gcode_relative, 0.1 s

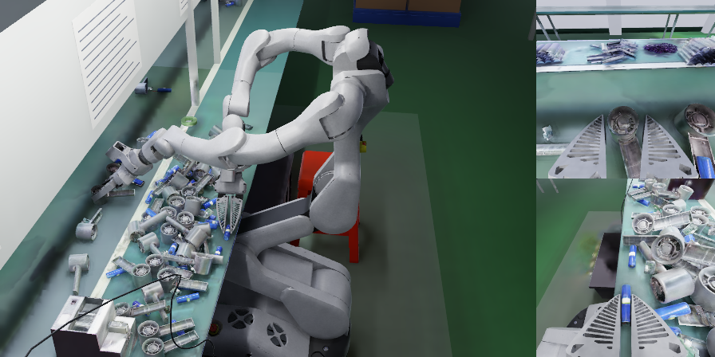R 95 170 20, -3 61 -79, 100 4 0, 16. L 564 50 43, 75 -4 -66, -6 -100 -1, 71. Base. Camera -228 1625 1234, 11 -82 -56, -99 -13 0

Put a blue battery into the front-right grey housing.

T1 G91 G1 X0.3 Y-0.1 Z2.8 A0.0 B-0.2 C0.2 S8.6
T2 G91 G1 X-3.4 Y0.1 Z8.6 A-0.1 B0.0 C0.1 S71.8
